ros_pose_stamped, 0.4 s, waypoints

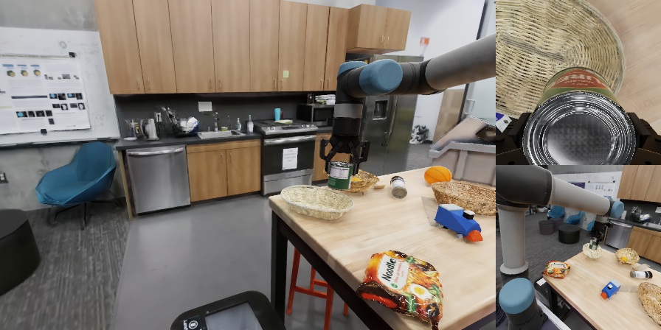R 546 -61 159, -7 10 -99, -61 -79 -4, 64. Camera 76 510 399, 84 -45 -30, -48 -88 -2
pose: {position: {x: 0.5461, y: -0.0612, z: 0.1592}, orientation: {x: -0.945, y: 0.322, z: 0.052, w: 0.037}}
gripper: {position: 0.0642}

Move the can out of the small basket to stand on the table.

pose: {position: {x: 0.4271, y: -0.1405, z: 0.1131}, orientation: {x: -0.973, y: 0.230, z: 0.015, w: 0.019}}
gripper: {position: 0.0240}
